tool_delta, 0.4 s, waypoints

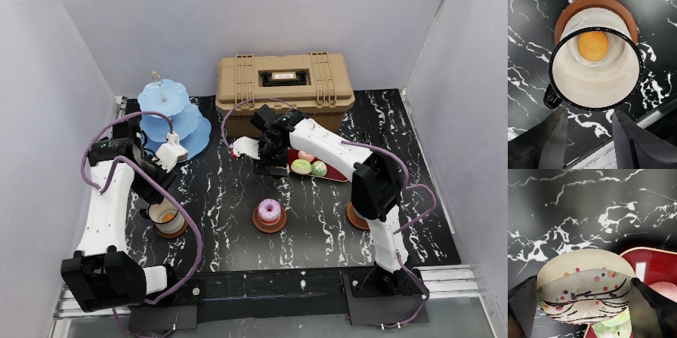R 44 829 507, -26 96 9, -3 -10 99, 60. L -279 749 376, 20 95 24, 74 1 -67, 32. Camera 934, -2 86 52, 100 2 0

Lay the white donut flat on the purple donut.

R533410472501479491485 L500500500500500500499
